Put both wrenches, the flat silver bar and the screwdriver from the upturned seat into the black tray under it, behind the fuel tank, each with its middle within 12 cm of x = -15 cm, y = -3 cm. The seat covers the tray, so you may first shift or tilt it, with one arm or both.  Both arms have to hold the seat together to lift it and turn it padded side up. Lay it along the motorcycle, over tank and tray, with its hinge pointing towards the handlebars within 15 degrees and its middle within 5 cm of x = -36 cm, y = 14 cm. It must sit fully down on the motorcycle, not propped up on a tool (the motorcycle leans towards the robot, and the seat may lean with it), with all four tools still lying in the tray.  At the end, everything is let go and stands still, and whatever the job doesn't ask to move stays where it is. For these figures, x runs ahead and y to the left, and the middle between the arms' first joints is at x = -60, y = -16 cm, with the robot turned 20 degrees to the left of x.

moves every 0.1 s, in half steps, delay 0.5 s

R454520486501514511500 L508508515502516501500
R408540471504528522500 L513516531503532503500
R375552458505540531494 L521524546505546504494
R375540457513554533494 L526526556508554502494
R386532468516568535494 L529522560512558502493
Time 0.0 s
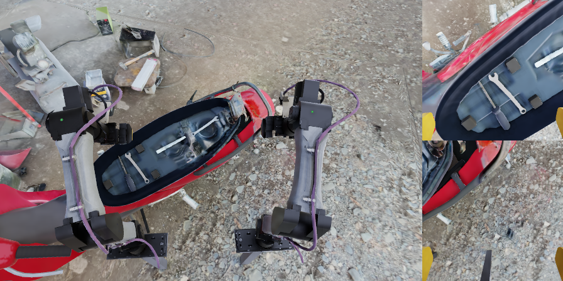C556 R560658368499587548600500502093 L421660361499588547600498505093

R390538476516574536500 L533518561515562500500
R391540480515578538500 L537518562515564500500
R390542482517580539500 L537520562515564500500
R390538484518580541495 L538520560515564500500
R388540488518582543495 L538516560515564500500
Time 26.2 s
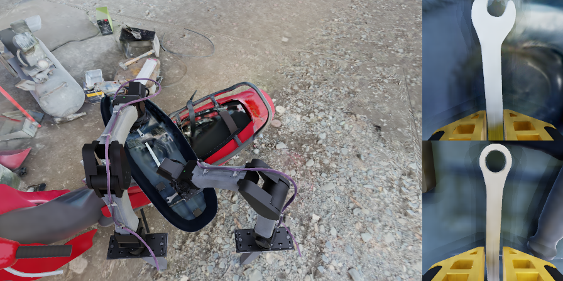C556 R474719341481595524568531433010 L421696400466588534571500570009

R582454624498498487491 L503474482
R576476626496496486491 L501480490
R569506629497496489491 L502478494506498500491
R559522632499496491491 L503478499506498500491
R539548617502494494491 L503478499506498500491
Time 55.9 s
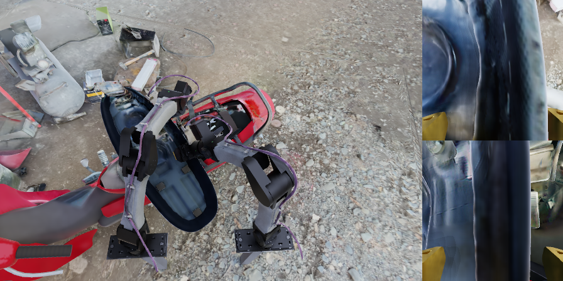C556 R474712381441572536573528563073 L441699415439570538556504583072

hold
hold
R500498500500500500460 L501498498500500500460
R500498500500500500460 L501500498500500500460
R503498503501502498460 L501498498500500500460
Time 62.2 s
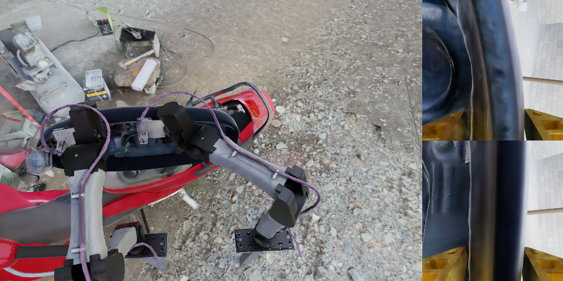C556 R458650377444541572502414550037 L407646367451545575482411542041

R408462580547460517490 L462490520563480495490
R431464558538472518490 L476484516554488496490
R453462537529480520490 L491474510543496497490
R472456523523490522490 L501460509534502498490
R481452519521494521490 L506456508532506498490
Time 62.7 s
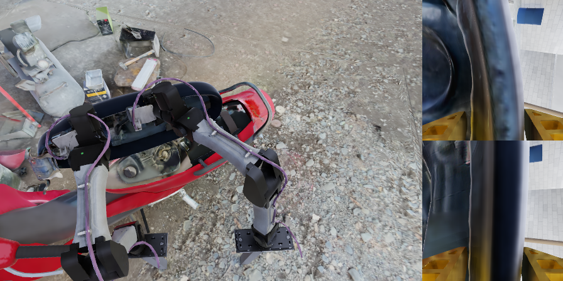C556 R444650393431535563486407535037 L395652372439535571469407520040

R481454519519494521490 L506458508532506498490
R481458519519494521490 L506460508530506497490
R481460519517494520490 L505462506528506496490
R482460517516496522490 L506460506528506498490
R484456516516498522490 L508456507528506498490
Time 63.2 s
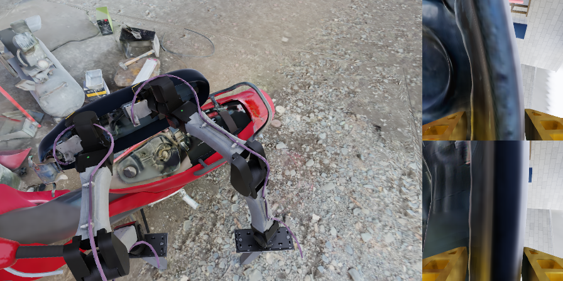C556 R436651399423530557481405524037 L391655373432527568468405505040

R489450515518502522490 L510452509528506498490
R491444516518502522490 L512444510529508501490
R491442514520504523490 L512444510529506501490
R491442514520504523490 L510444509527506500490
R491444514520504523490 L506446508527504500490
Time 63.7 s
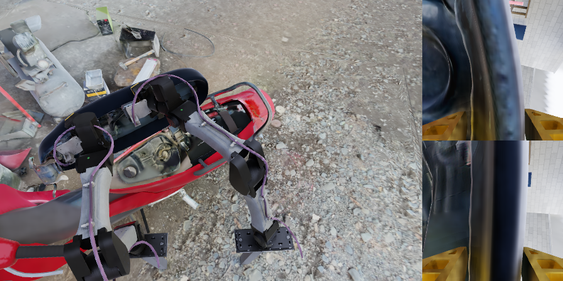C556 R435652400421530554480405523037 L390657372431527568467406504040

R491444514519504521490 L505450510527504500490
R491444514519504521490 L505450510525504501490
R491444514519504521490 L505452512525502501490
R491444514519504521490 L503452511525502501490
R491444514519504521490 L503452511525502501490
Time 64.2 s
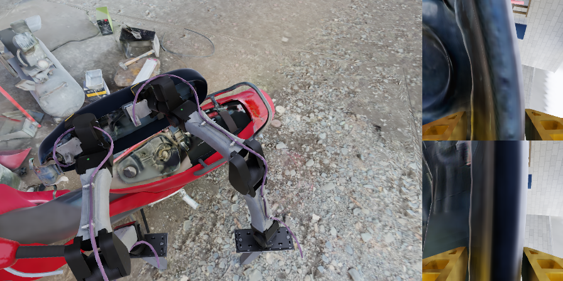C556 R435652400421530553480405524037 L390657372432527569467406504040

R491444514519504521490 L503452511524502503490
R492444512519504521490 L501452511524500503490
R490444512519504521490 L501452511524500503490
R490444512519504521490 L501452511524500503490
R492450512519504521490 L501458511524500503490
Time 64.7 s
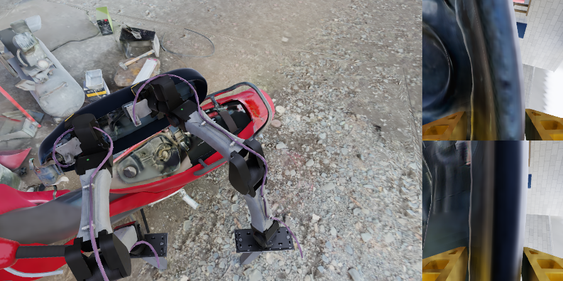C556 R435652400421529553480405524037 L390657372433527569466406503040

R492456512519502521490 L501464511524502503490
R490466512519502521490 L501474511524502503490
R491476510519502521490 L501484509524502503490
R491488508519502521490 L501498511524502503490
R493498508519502521490 L500508513522502503490
R496504505519502521490 L500516513522502505490
R501512504519502521490 L504518514523504507490
R505526504519504521490 L508528515524504512490
R509542505517504520490 L512538516521506513490
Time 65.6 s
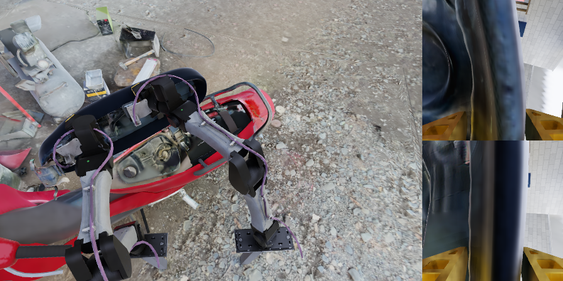C556 R435653401421529554481405523037 L391657372434526570466406502040

R516544503517504520490 L517536512518506516490
R520550496514504517490 L521544507510502514490
R529554480517504518490 L532546491506498514490
R540556466520502517490 L538548478503496516490
R545558456524502518490 L544552468503494516490
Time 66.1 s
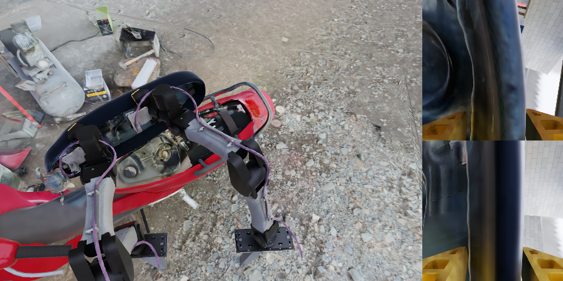C556 R434658399419522554485403517036 L390664369432523570464407495040

R547560450524502516490 L545556464502494515490
R548564448524502516490 L545560464498494514490
R548566446524502516490 L546562462494494513490
R550568442526500517490 L546564462489494513490
R553570439526500517490 L544566461486492517490
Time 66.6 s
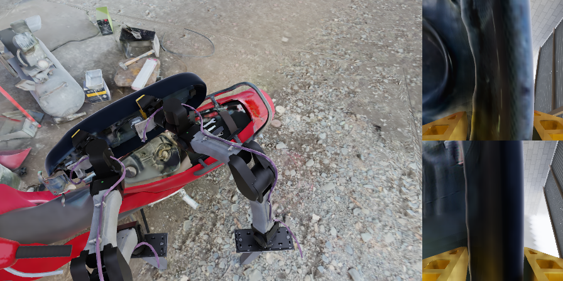C556 R438658394417503556499400503036 L394664365429506570472406480040

R537562455518500508490 L528560477482492517490
R522552471511502504490 L514552494476494517490
R512546483 L505546506472496516490
R509546486 L503546509469496518490
R509546486 L503546509469496518490
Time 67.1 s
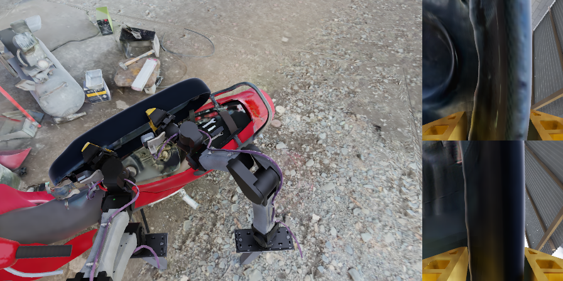C556 R446661385418480554515402485035 L403666355426494567477409466040

R508546488 L503546511469498518490
R508544488 L501546511469498518490
R506542489500500494490 L500544513469498518490
R502540492499500491490 L500544513469498518490
R499536496499498491490 L498544512470496516490
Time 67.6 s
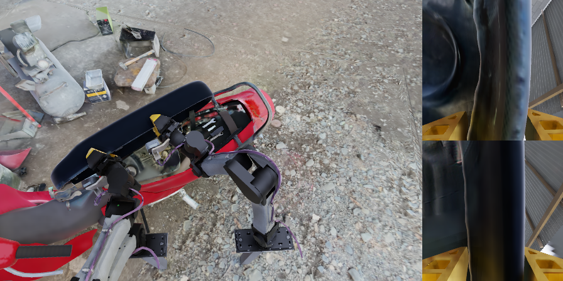C556 R449663382419473552519404480035 L406667352425491566478410462039

R499536496497498491490 L498544514470496516490
R499526497498498493521 L498544514470496516490
R499518497497498495521 L498544514470496516490
R522518484499500497519 L498544514470496516490
R543534478491500495500 L498544512470496516490
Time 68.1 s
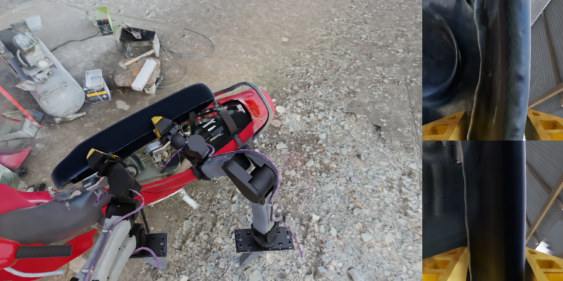C556 R450664381421470553521405477035 L406667351425490566478410462039

R560550469484498491489 L498544512470496516490
R568568477474500481489 L498544514470496516490
R551592491460500468473 L498544512470496516490
R529614501448498459478 L498544512470496516490
R515636513437498447465 L498542512470498516490
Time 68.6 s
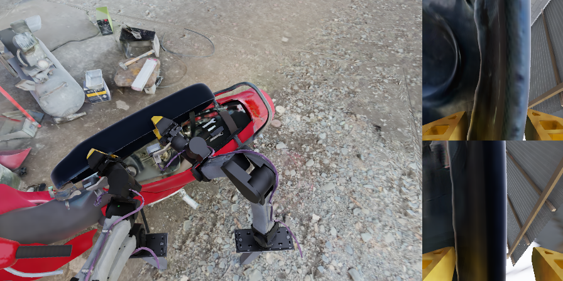C556 R451661377422463550525408471056 L406667351425490566478410462039

R505664516426496437475 L498544512470498516490
R500666525428500442493 L498544512470498516490
R501662530437502449500 L498544512470498516490
R504654533443504455500 L498544512470498516490
R507644532448504459500 L498544512470498516490
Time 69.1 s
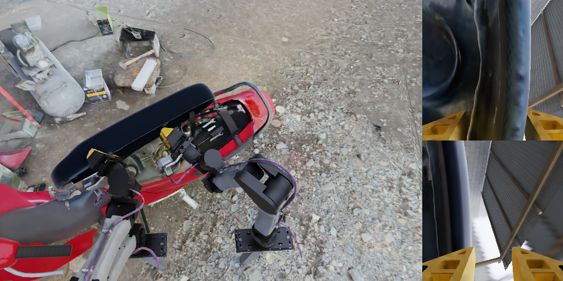C556 R461657365421460546528409468016 L406667352425490566478410462039

R509634530451506462500 L498544512470498516490
R510628528453506464500 L498544512470498516490
R508618528456506467500 L498544512470498516490
R505598523463504470500 L498544512470498516490
R501582517470502474500 L498544512470498516490
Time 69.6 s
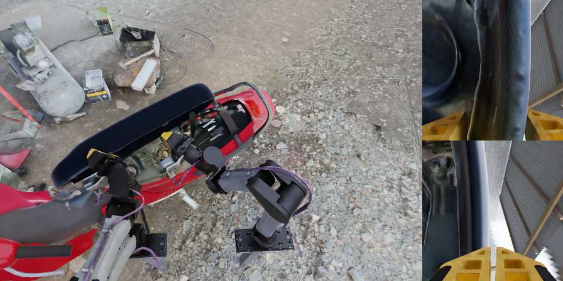C556 R461662364416473547518404478000 L406667352425490566478410462039

R497572510476502476500 L498544512470498516490
R496564505479500479500 L498544512470498516490
R497554503483500480500 L498544512470498516490
R497546501486500483500 L498544512470498516490
R497536501490500486500 L498544512470498516490
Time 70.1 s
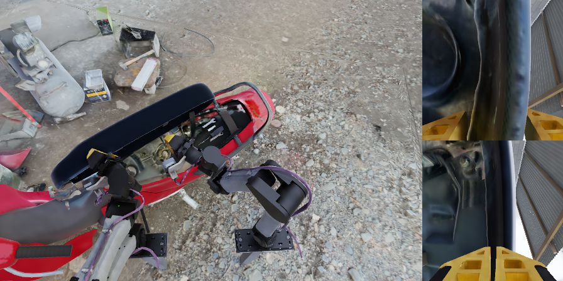C556 R462670367415484551512401489000 L406667352425490566478410462039

R497526501492500491500 L498544512470498516490
R497518501495500494500 L498544512470498516490
R499508502 L498544512470498516490
R500504500 L498544512470498516490
L498544512470498516490
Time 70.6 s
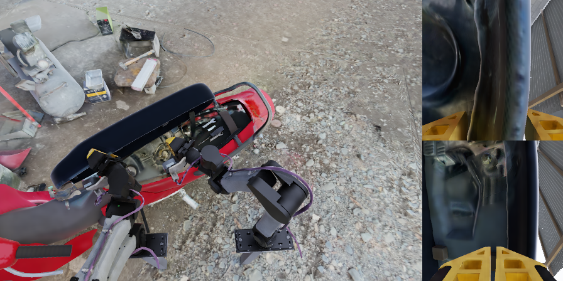C556 R462675367415493552506400496000 L406667352425490566478410462039

L498544512470498516490
L498544512470498516490
L498544512470498516490
R473498519 L498544512470498516490
R446496538503500503500 L498544512470498516490
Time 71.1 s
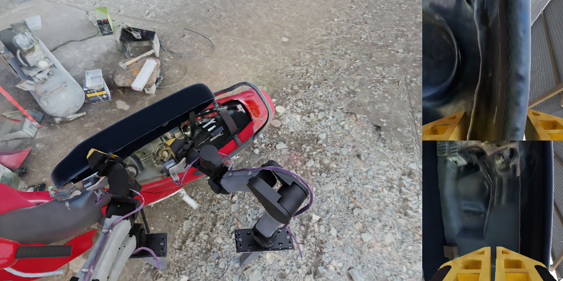C556 R462678367414498552503400500000 L406667352425490566478410462039

R423490551505500504500 L498544512470498516490
R415482557506500506500 L498544512470498516490
R425464546508500509500 L498544512470498516490
R434458538506502506500 L498544512470498516490
R456454526505502504500 L498544512470498516490
R471460518 L498544512470498516490
R484480512 L498544512470498516490
R487490508 L498544512470498516490
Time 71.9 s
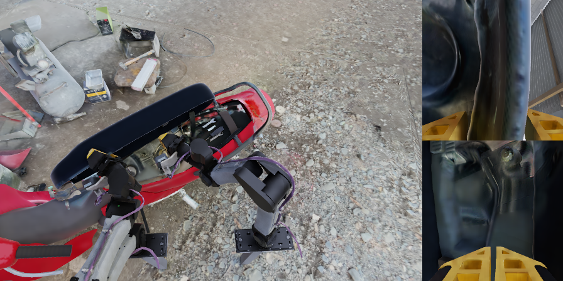C556 R453679375414497551503400499000 L406667352425490566478410462039

R489486507 L498544512470498516490
R489482507 L498544512470498516490
R490478505 L498544512470498516490
R490476505503504503500 L498544512470498516490
R492480506503504503500 L498544512470498516490
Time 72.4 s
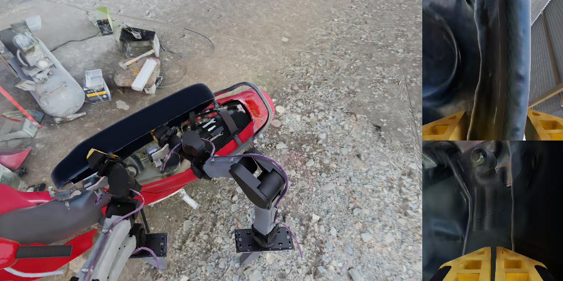C556 R447673378414494550505400497000 L406667352425490566478410462039

R494488505 L498544512470498516490
R497488503 L498544512470498516490
R497488501 L498544512470498516490
R499488502 L498544512470498516490
R499488502 L498544512470496516490
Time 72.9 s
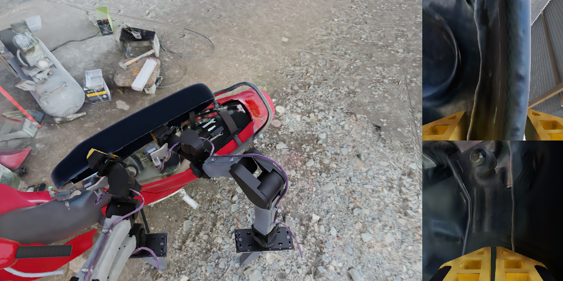C556 R446672379414495551504400498000 L406667352425490566478410462039

R499488502 L498544512470498516490
R499488502 L498544512470496516490
R499488502 L498544512470498516490
R500488500 L498544512470498516490
R500490500 L498544512470498516490
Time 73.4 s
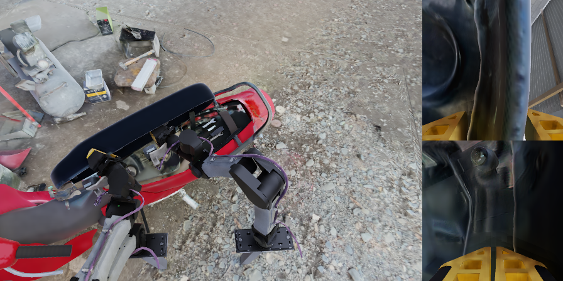C556 R446672379415496552504400499000 L406667352425490566478410462039

R500490500 L498544512470498516490
R500490500 L498544512470498516490
R500490500 L500544513470498516490
R500490500 L501544511470498516490
R500490500 L501544511470496516490
R500490500 L499544510470496516490
R500490500 L499538510473498512514
R500490500 L500532508478498510500
R500490500 L501522504485498508524
R503496497 L499526504477496512512
R503498497 L503524497455514511509
R503502497 L509524490434534509500
R503502497 L517530485407550502500
R501508496 L519540481393556494500
R501524498492498491500 L524544470388548482500
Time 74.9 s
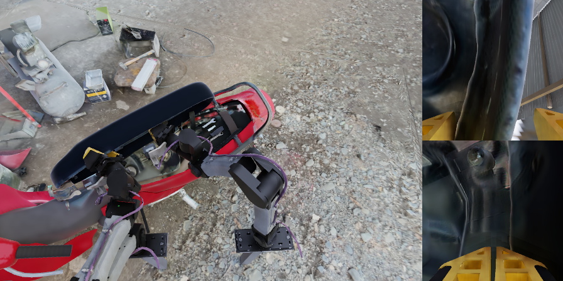C556 R445671379415495552504400497000 L407665352426487566472416453061

R501528498490500491500 L532552460390538478500
R523530480491500489500 L534540452383532484500
R500500500500500500500 L500500500500500500500
R500500500 L500500500500500500500
R494506506 L488614517478494495500
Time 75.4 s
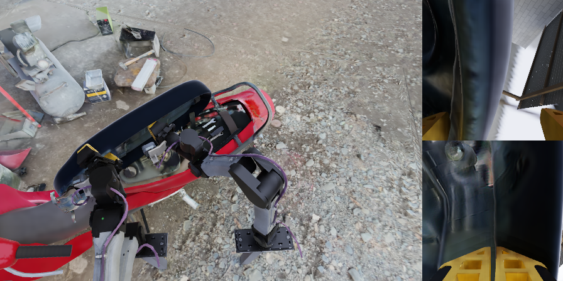C556 R446667379415489552509401493000 L410660349449509586458411484068

R494514505 L475620526457488491500
R494518505 L458634539447480488500
R494518505 L454646540442478486500
R496518505 L454650540440478485500
R494518505 L454652540440478485500
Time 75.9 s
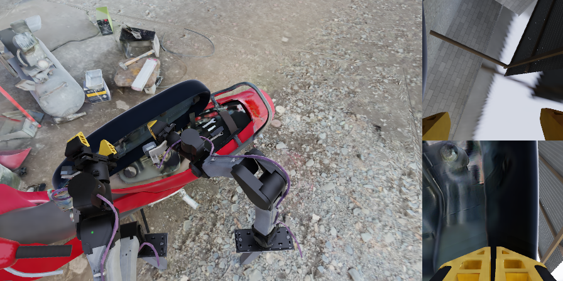C556 R446665379415487552510401492000 L419634343467486593456415472067

R494518505 L454650540440478485500
R497516503 L458642533443478486500
R499512502 L465618516451480489500
R500506500 L475588500463484492500
L483564493472490495500
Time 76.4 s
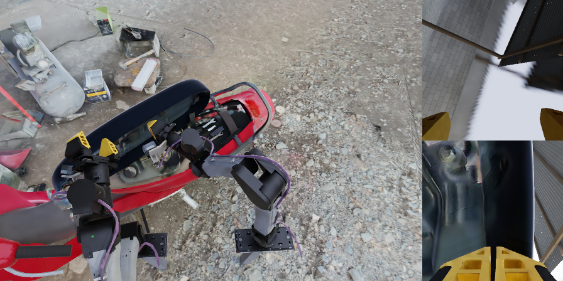C556 R446665379415487552510401492000 L421631343470481594456415469067

L491552495476494497500
L497544497480498496500
L499534497484498497500
L501526498488500498500
L501516498492502500500
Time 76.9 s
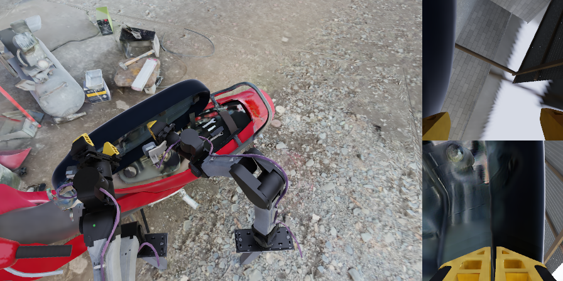C556 R446667379415488552509401493000 L417644348463498593454413480067

L503506499
L503500499
L506496502
L508492502
L506492502
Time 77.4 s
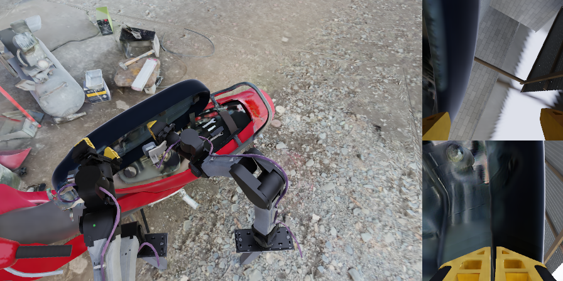C556 R446667379415488552509401493000 L416649347461507592453413486067

L504492501
L502492501
L502492501
L500492500
L499492497
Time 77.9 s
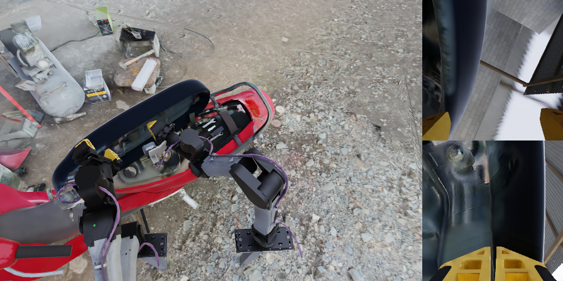C556 R446667379415488552509401493000 L415651347461509591452413488067

L499494497
L499494497
L499492497
L498494499
L500494500
L500494500
L497504495488502511500
L497516491474504517500
L494526486462500515508
L498538485453498515508
L498554487444498518507
L493564483439496521500
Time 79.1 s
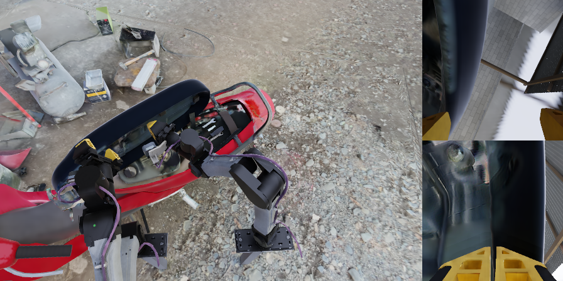C556 R446667379415488552509401493000 L416651347462509592452413488067

L480572483444492524506
L471574487451490529505
L463570497470488530500
L461570511485488529500
L459556518497484529500
